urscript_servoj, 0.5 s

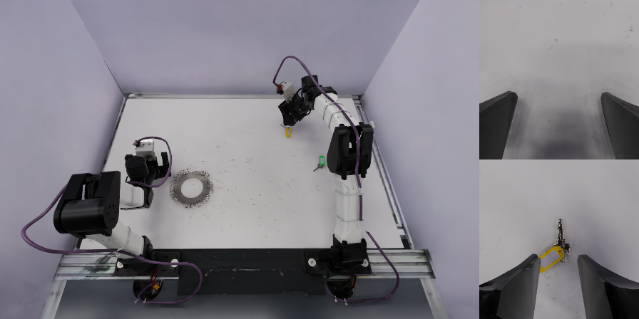R joints 6 139 123 -43 -22 -36, 561 -202 69, 43 42 -80, 74 -67 5, 38. L joints 5 95 19 50 -2 2, 364 345 36, 90 12 -43, 11 -99 -5, 85. Camera -112 9 851, 52 0 -86, -1 -100 0
servoj([0.1104, 2.4333, 2.1442, -0.7511, -0.3779, -0.6363]) # right
rq_move(142) # right
servoj([0.0898, 1.6546, 0.3353, 0.8814, -0.0356, 0.0288]) # left
rq_move(0) # left

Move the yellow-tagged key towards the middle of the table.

servoj([0.1057, 2.5373, 2.3315, -0.8981, -0.4400, -0.6834]) # right
rq_move(143) # right
